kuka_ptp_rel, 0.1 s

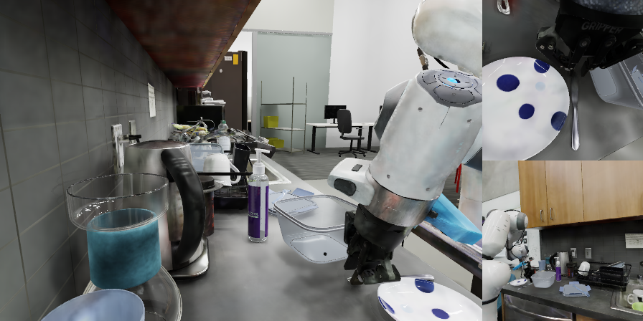R joints 20 26 20 -110 -35 115 56, 485 282 22, 5 -42 -90, 6 -90 43, 26. Camera 701 722 304, -4 -98 -19, -100 4 0

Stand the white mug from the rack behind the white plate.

PTP_REL {A1 0.09, A2 -0.68, A3 0.20, A4 0.36, A5 0.57, A6 -0.90, A7 -0.47}
GRIP(25.0)
